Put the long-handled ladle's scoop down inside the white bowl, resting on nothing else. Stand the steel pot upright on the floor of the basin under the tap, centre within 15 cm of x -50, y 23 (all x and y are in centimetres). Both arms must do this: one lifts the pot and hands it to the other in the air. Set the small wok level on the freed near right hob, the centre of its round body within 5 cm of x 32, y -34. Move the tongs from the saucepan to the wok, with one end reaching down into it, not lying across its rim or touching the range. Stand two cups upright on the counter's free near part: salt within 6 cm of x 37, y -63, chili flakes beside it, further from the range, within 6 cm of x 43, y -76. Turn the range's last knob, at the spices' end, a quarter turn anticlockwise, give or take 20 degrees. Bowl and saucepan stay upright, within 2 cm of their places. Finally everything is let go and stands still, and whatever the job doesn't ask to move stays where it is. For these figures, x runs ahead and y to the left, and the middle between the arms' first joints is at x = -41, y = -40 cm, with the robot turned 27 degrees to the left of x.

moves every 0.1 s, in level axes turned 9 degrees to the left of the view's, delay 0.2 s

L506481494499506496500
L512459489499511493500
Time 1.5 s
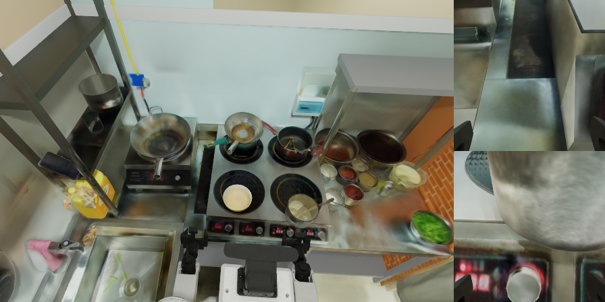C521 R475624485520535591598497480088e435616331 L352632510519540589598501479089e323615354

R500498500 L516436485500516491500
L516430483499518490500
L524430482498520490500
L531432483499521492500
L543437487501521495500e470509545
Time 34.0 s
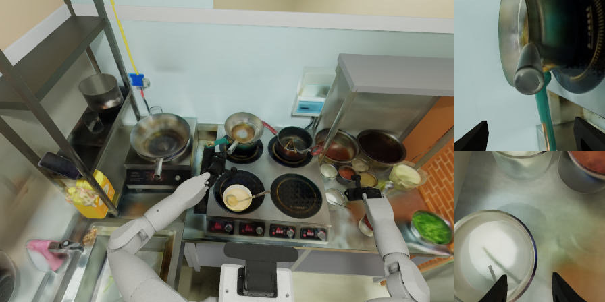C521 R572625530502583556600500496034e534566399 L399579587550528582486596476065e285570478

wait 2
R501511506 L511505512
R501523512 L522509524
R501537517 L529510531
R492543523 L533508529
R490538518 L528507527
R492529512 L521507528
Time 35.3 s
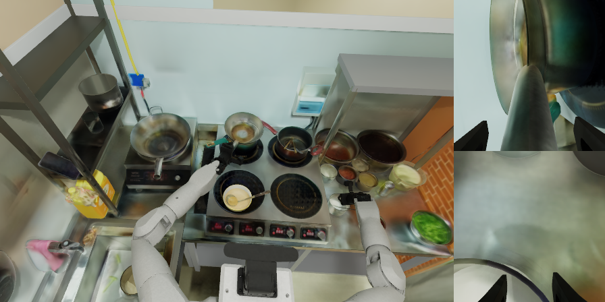C521 R574648534502584554600501495029e525574411 L413586608549528582486596476058e308572487

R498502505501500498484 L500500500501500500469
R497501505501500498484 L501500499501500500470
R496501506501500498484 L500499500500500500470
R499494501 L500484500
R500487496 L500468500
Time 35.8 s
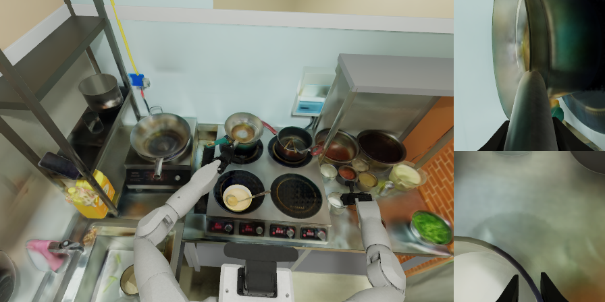C521 R575648534502584554600501495017e526573410 L414586608550528582486596476031e309572488

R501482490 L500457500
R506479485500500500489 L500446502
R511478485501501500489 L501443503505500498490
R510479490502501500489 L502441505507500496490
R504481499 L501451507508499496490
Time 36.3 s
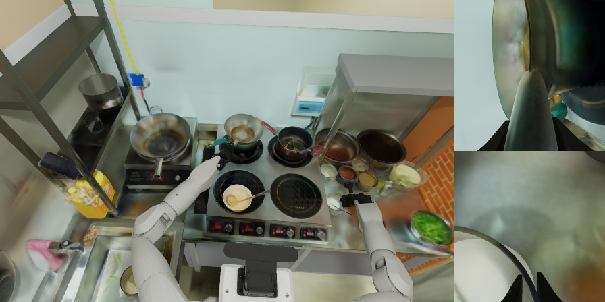C521 R573646529502585552600500496011e529572405 L414580606549536580482593469031e308569489

R499489504 L501463506507500497490
R498494504 L502474504506500497490
R498495505 L502479503505500498490
R498495505 L502478503505500498490
R497495505 L502477504506500497490
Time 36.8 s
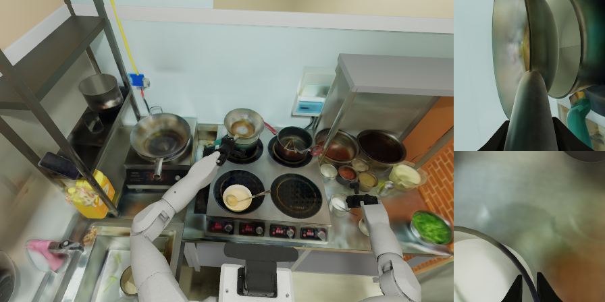C521 R577642526504585553600499495011e531570401 L414572607549534580483594470031e307566490

R498495504 L502479504505500497490
R499495504 L501484503504500498490
R499497503 L500491501
R500498502
hold
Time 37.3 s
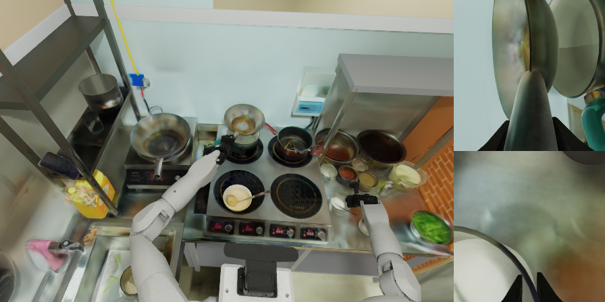C521 R576641527503584554600499495011e531570401 L414566608549529582486596475031e307565491

L500502500
L500502500
L500502500
hold
hold
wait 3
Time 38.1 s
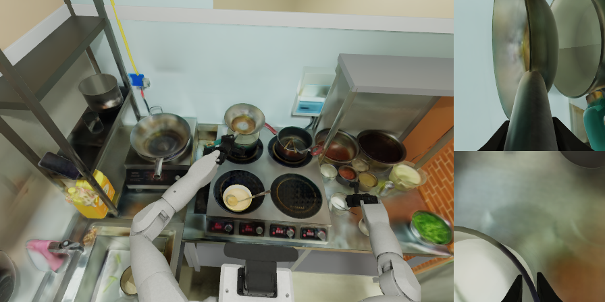C521 R576640527503584554600499495011e531570400 L414566608550529582486596475031e307565490

R499500490500504500490 L505499480499501500490
R498500480500509500490 L509498460498502500490
R494503466499514500490 L516498438497505500490
R499508453497518499490 L517499430497506501490
R499509447497520499490e508499448 L517500427497506501490
R494509442497522500490e508495445 L516500428497505501490
R492507440498524501490e508492444 L518499430497505500490
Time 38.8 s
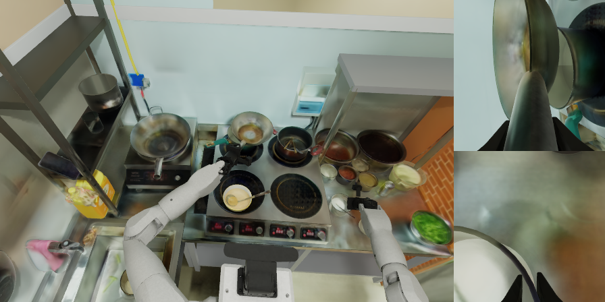C521 R575638519514583554597500477011e533571390 L420564584554531578485595473031e300567487

R494503438499526500490e508488445 L520499431497505501490e497513491
R495505438498525499490e507487449 L526500431498505501490e506516493
R494509438497524500490e506487452 L531502430498506500490
R493517447497518500490e503491463 L537503432497506500490
R492523458497513500490e500496473 L539502432497507501490
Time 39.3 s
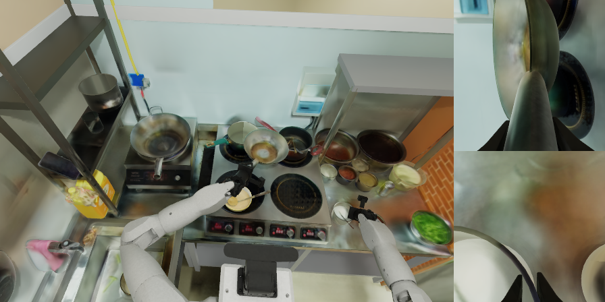C521 R574639504527583550588500452011e534570374 L430564551559536573482593469031e297572483

R494526470497507500490e498501483 L543501435498506500490e536521500
R496524483 L544498438500506499490e542525498
R499514496 L546503440500506498490
R501509499 L545512439498507500490
R500508498 L532532455497505501490e530535479
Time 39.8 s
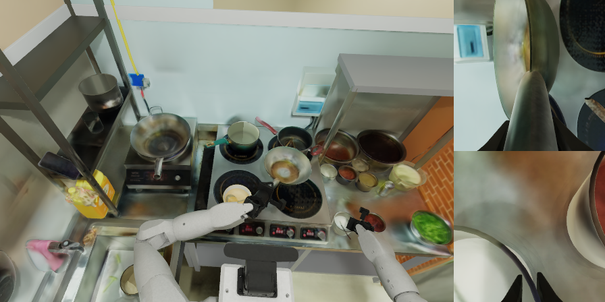C521 R571647491532584544580500440011e534570366 L449565521565538566479592467031e310580483

R500506497 L520545472499503500490e517547465
R500505496499500499521 L508555490e503552454
R500505496499500499521 L501570495e495549451
R500505496499500499519 L500567493497500502490e495541455
R499504497 L501554491e497533461
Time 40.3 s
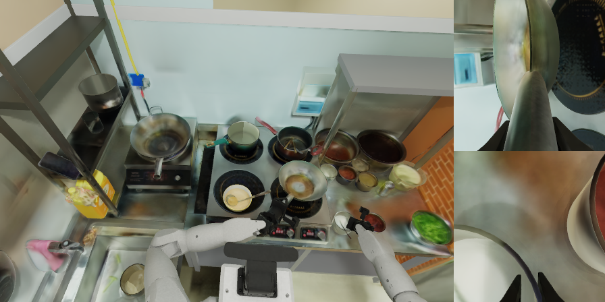C521 R572647492533583545580500441020e534570366 L460578506569538562478592467031e320592475

R499484498 L502533493
R499464499 L502515496
R491455496501497500500 L502509496
R493464493502497497500 L501507496e506513483
R487473489502496497500 L501507495e507515481
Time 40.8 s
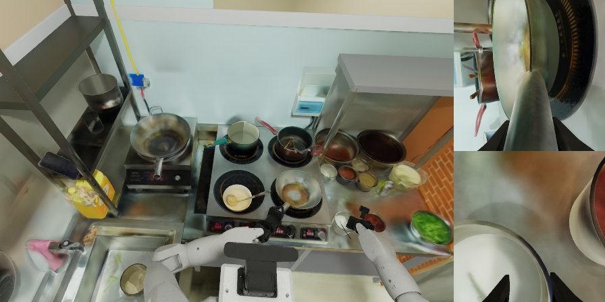C521 R570641492532583545581501441031e536566364 L460596506569539561478592466031e318604462

R483482486501496498500 L502506493
R480493483500496499500e508471485 L503508490499502502536
R481494485501496498500e507472488 L503506491499502502536
R479493488502496498500 L501506494498501502531e506510486
R483497486501496498500 L499512496497500503511e506513482
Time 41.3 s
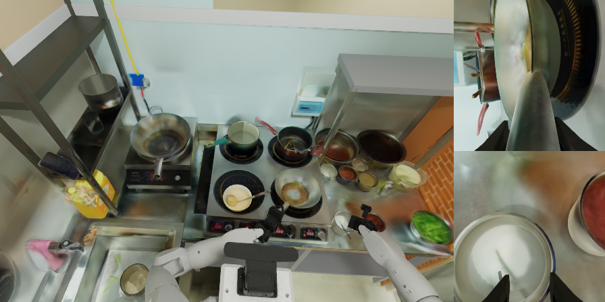C521 R563628489533580551584500446031e541550358 L460595506569537562479592468045e320607458

R485497488500496499500 L499513495496500502500
R487496490500496498500e512442514 L500511494497501502500
R484496491500496498500e511438521 L498504501
R483493494502496499500e509444520 L498500503e504507489
R475487495504494498500e507437523 Le505508487
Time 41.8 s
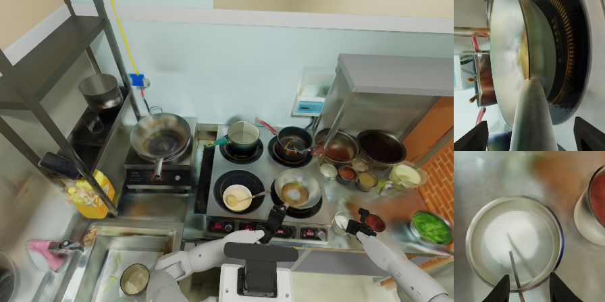C521 R557627483531578554586500449031e545532359 L461596504569539561478592467065e321609454

R469489485502493497500e504434523 L501502498
R455485479504491496500e500435520 L502505496
R463486483503492497500e498452513 L499500501
R452485485504491499510e498465508 L499499502
R443488485505491500510 Le504506490
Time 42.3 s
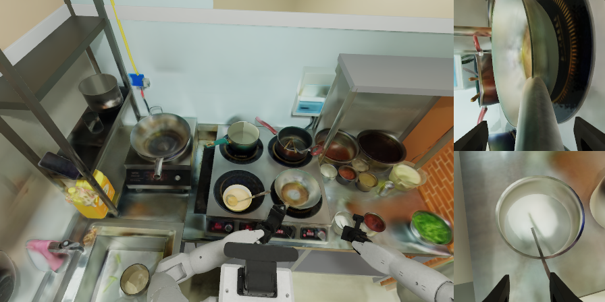C521 R542624476527575560591500458031e547513365 L461596504569539561477592467065e323611452

R439497485504491501517 Le504507489
R439507483501492503512
R454510485500495504512 L500501498
R467509488500497503506
R484504495
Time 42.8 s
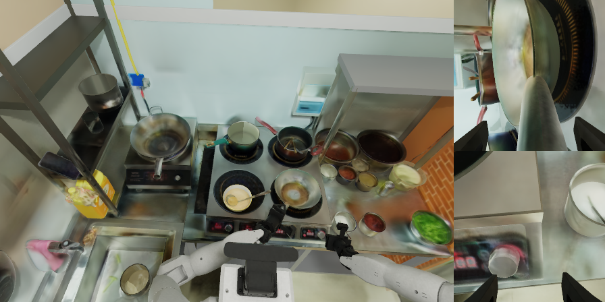C521 R515622471517571568596505471051e546507366 L460595505569539561478592466065e323612450

R495502498
hold
hold
hold
hold
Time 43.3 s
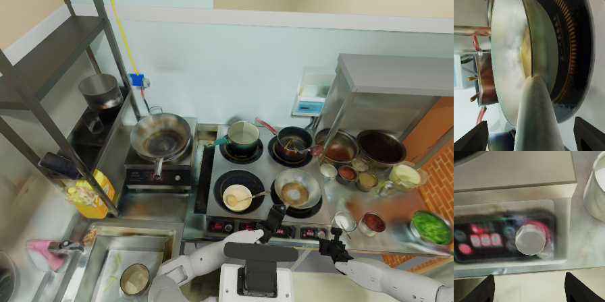C521 R511623469515571569596506473054e546511365 L460596505569539561477591466065e323612449

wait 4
R501508507 L486492487
R501511509 L486492487
R501517510 L477488481
R500519504 L484495489
R499517508 L474487478e480505483
R500513507 L482491485e489507482
R501513509 L474487473
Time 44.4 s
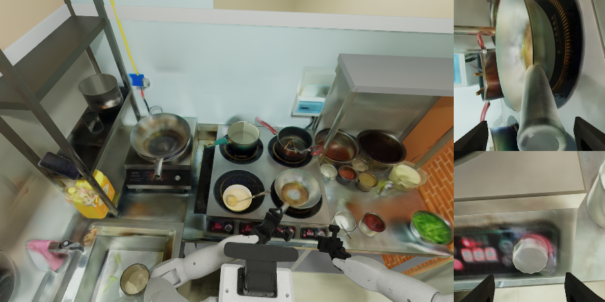C521 R513627474515571569596505473054e546525360 L452591498569539561477591467065e316612447

R500512507 L482495482
R500513509 L481490485
R501510513 L482492486e489504484
R501505509501500501460 L488493489e494505485
R498502503500500502460 L496499493
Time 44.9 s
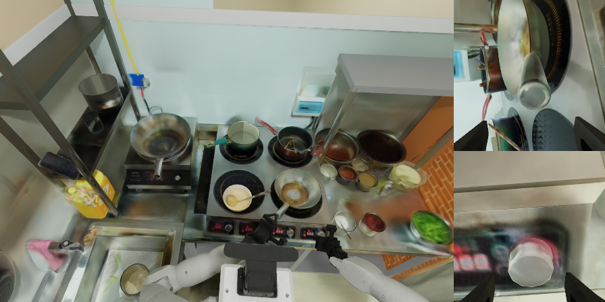C521 R513634478516572568596505473054e543542353 L443586489569540561477591467065e310613442

R497500500499499501460 L501504497
R499500500500500500466
R499500499500500500466
R499501498499500500466
R499501499498494494490
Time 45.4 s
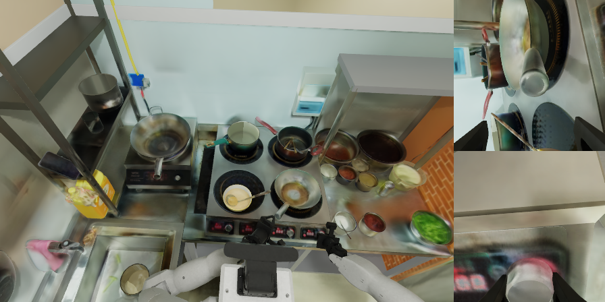C521 R514634481515570569596506472034e541547353 L440584487569539561477592467065e309615438

R499500499497488489490
R499502498495482483490
R499500499495479479490 Le504505490
R500500499495477477490 Le505506488
R499500499495477477490
R499500500494477477490 L500502499
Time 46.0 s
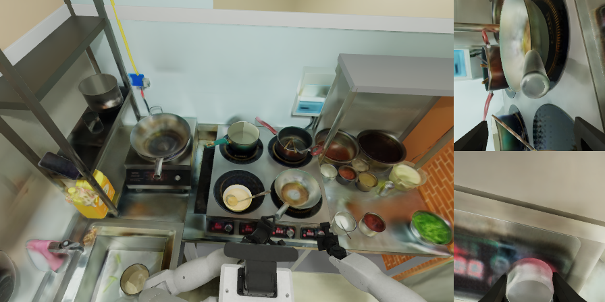C521 R514634481515570569598479500034e542545354 L440584487569539561477592467065e309615438

R499500500494477477490
R499500500495477477490
R500500500495477477490
R499500500495477478490 Le504504491
R499499500495478478490 Le504505491
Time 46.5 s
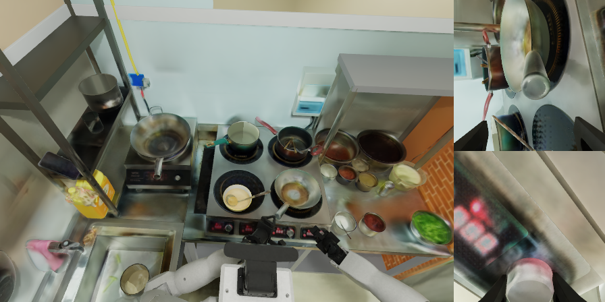C521 R514634481516570569572443541034e543543356 L441584487569539561478592467065e310616436

R499500500496481482490
R500500500496485485490
R499500499497488488490
R499500499497490491490
R499500499498494495490
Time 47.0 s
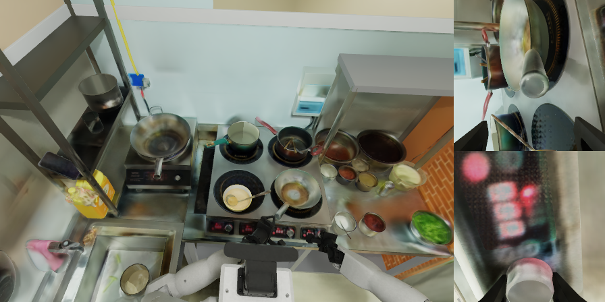C521 R514634481516570569531430564034e543542357 L440584487569539561478591466065e311617434

hold
R499501498
R499502498
R499502498
R499502498
R499502498
hold
R499501499500500500518
R499500499500500500518
R499500500500500500517
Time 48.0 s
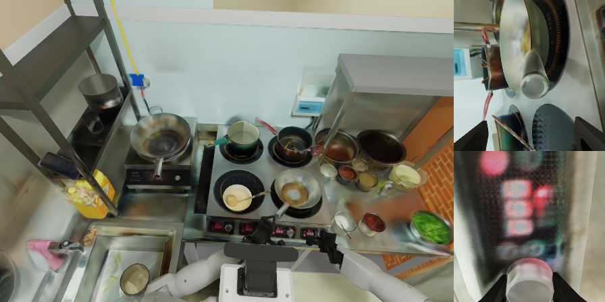C521 R514634481516570569521429567034e543541357 L441584487569539561477592467065e311617434

R501498503
R501499503
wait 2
R497484489
R494469476501501500500
R490448486504502501500e509433506
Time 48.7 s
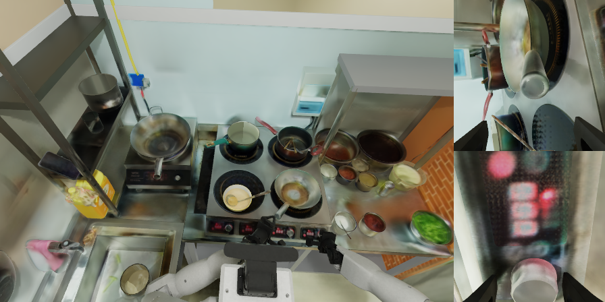C521 R513634480516571569522429567050e544539357 L441584487569539561477592467065e311617434

R490432504508505501500e506441508
R486424522511506502500e503462507
R485424534513506502500
R485437539512506503500
R483446542511505504500
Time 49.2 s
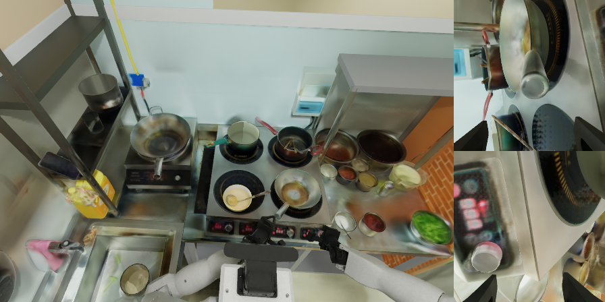C521 R508608481519563575529424557050e546521359 L441584487569539561477592467065e311617434

R479455553511503505500
R477464559510502505500
R475471572509501505500e477610544
R475468590511501504500e471611565
R470463607512500504500e464607586
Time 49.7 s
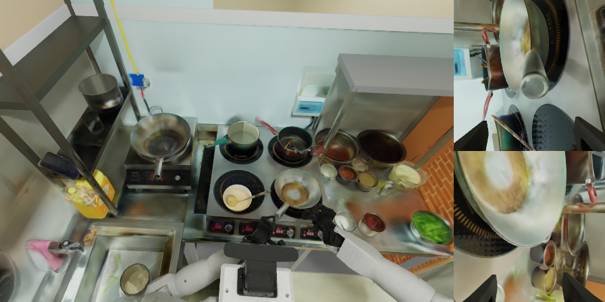C521 R502589498521553582535418544050e545538362 L441584487569539561477592467065e311617434

R464459621514499504500e457601604
R459458634514498505500e450594619
R452459644514497505500e443586631
R452463655514496505500e435577641
R451467664513495504500e428567647
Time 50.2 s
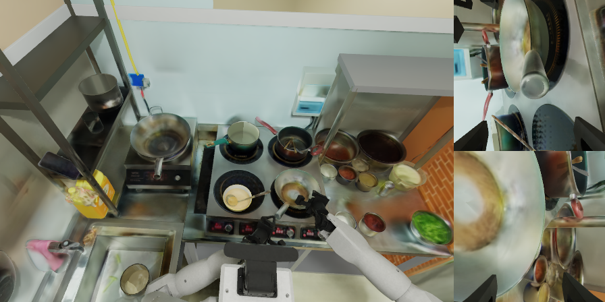C521 R500585519521547586538415537050e538562377 L441584487569539561477592467065e311617434

R457480666511495503492e424557646
R461493667509496502492e420547644
R465499655507496502492e424536633
R467504642505496501500e428526621
R469502617504496501500e439518601
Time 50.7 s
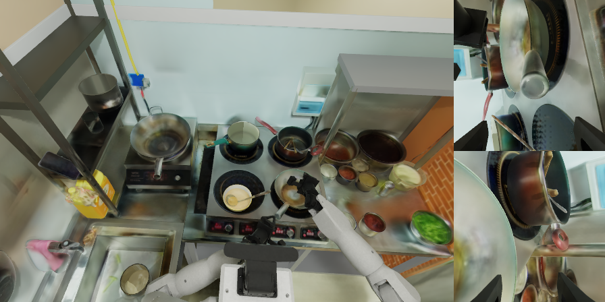C521 R497582544520541589541414530042e528576397 L441584487569539561477592467065e311617434

R471499592503496500500e450510580
R474497567502497500500e463505559
R480495542e476502538
R488494517
R497494502
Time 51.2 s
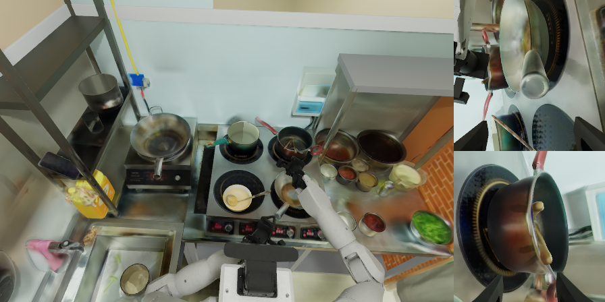C521 R491585574517538591541413529041e514582421 L441584487569539561477592467065e311617434

R507501499
R505502499
hold
hold
hold
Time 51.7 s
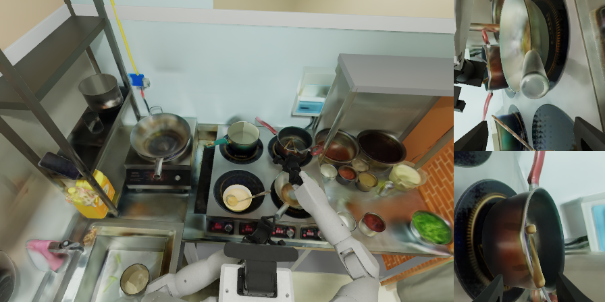C521 R489582577516537592540413528041e511582426 L441584487569539561477592467065e311617434

R502506518496499495500
R505512536493499491500
R507514546493500491500
R501502548497499494500
R499501538499498498500
R501506528
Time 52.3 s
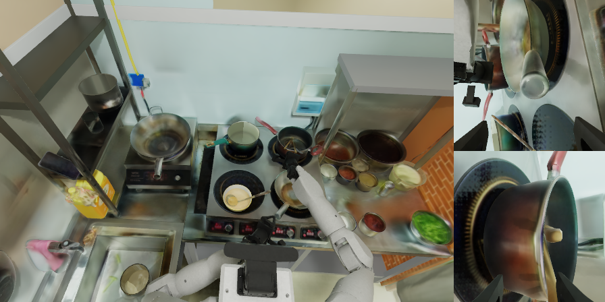C521 R493591588520544587531412537041e507578434 L441584487569539561477592467065e311617434

R500504514500500500460
R499506504499500500460
R499503500500500499474
R499500500500500500487
R498500500500500500487
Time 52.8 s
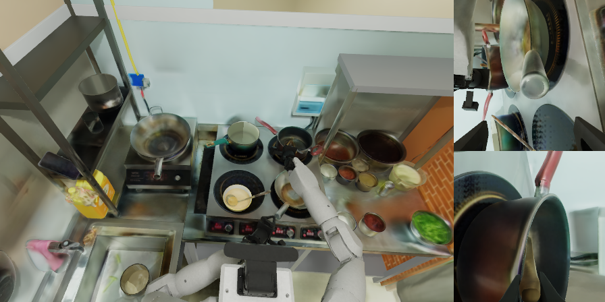C521 R493590598520544588530412537014e501575444 L441584487569539561477592467065e311617434

R498500500500500500487
R497482497505500497490
R496463494510500494490
R494448490515499491490
R495446486517500490490
R497457487514500492490e508506487
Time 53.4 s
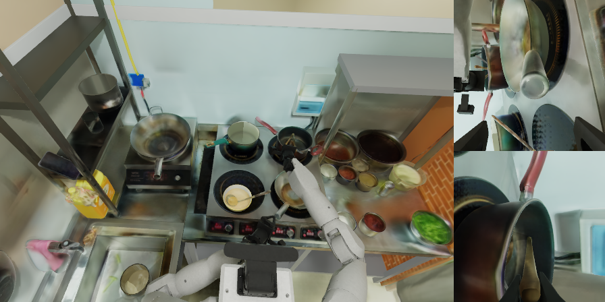C521 R491582597521535591525408529014e503575442 L441584487569539561477592467065e311617434

R498469490510500495490e504506491
R499489494505500498490
R498501497
R500502499
hold
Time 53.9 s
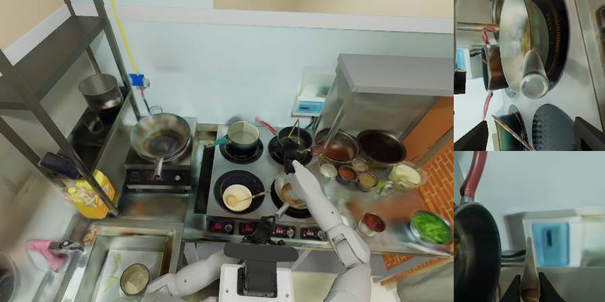C521 R489565593524515596515402512014e506576437 L441584487569539561477592467065e311617434

hold
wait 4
R494500482499498500490
R488502463497495499490
R484503444496492499490
R487507435495492499490
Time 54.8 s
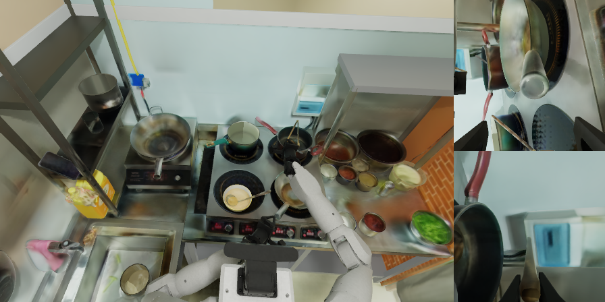C521 R487564589522515596515402512014e509577434 L441584487569539561477592467065e311617434

R486509430495491499490
R484506430495491498490e530498445
R486506431495491498490e527495444
R487509430495490499490
R495517429495489499490
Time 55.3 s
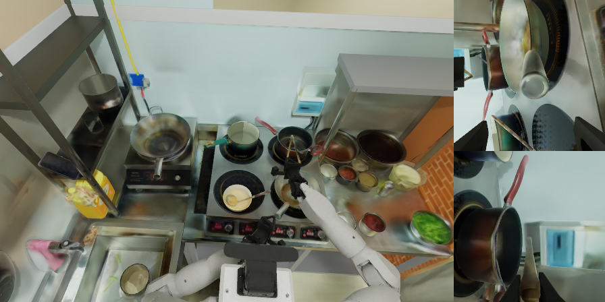C521 R478566557507522597510403521014e524575411 L441584487569539561477592467065e311617434

R503519435495490499490
R507514451497494499490e521476450
R510516455497494499490e519472452
R508515464497494500490
R511519465496494500490
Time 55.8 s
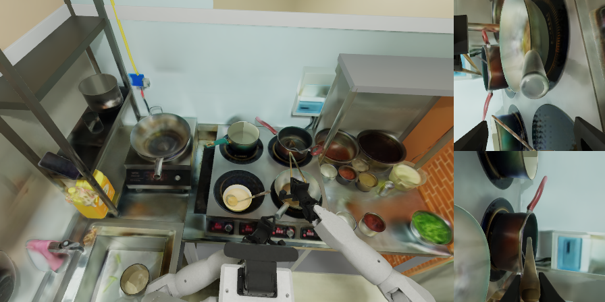C521 R476570530493527596505404527014e536566386 L441584487569539561477592467065e311617434

R511515468497495500490
R514514468497496499490
R512514468497495499490
R512516468497495499490
R514516467497495500490
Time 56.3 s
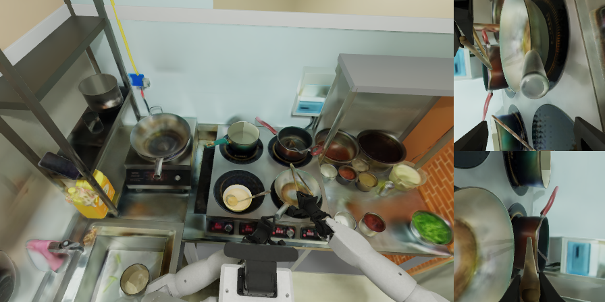C521 R480576514483530594503405531014e542550369 L441584487569539561477592467065e311617434

R515524469495495500490
R516535469492495499490
R511538480493498499490
R507532493496500500490
R500521500
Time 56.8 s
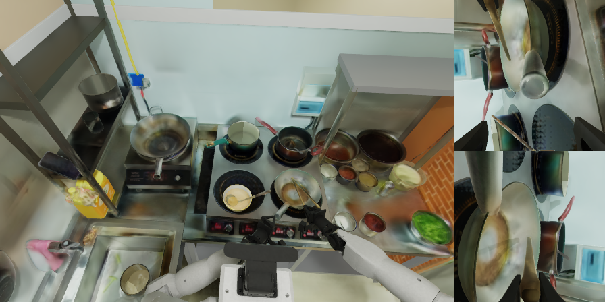C521 R485587499475537590499407538014e546530360 L441584487569539561477592467065e311617434

R498516501
R499507501
R500502501
R500501501500501500527
R500501501500500500527
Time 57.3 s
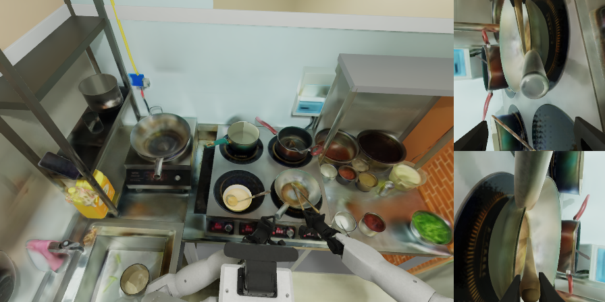C521 R486595499475538589499408540014e545534360 L441584487569539561477592467065e311617434

R500501500500500500523
R500500500500500500505
hold
hold
hold
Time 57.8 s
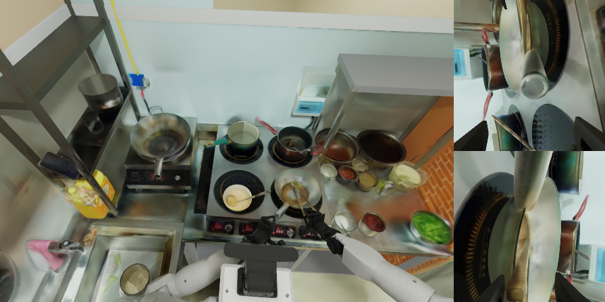C521 R486595499475538589499408539038e545533360 L441584487569539561477592467065e311617434

R503496489500500500507
R504495487500500500507
R507494479
R506494484
R506493480499500500507
R505494482499500500507
R506492477499500499505
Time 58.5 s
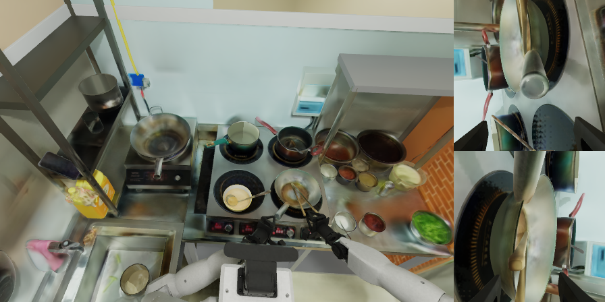C521 R489592492475537590500408538046e546520358 L441584487569539561477592467065e311617434

R506492481
R506493481499500499505e496460500
R506492483500500500505e495463501
R503498487
R502502493
